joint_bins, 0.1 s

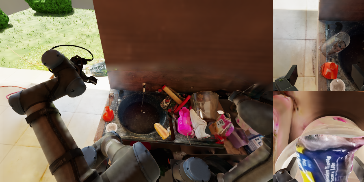R joints -130 -118 -94 -46 75 -141, 396 -896 114, -1 -34 -94, 99 13 -5, 88. L joints -44 -54 -110 -85 69 40, 378 365 421, 48 -2 -88, 1 -100 3, 87. Camera -121 25 931, 67 4 -74, 8 -100 2

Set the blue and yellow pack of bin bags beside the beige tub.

128 128 128 128 127 128 255 128 128 128 128 128 128 255
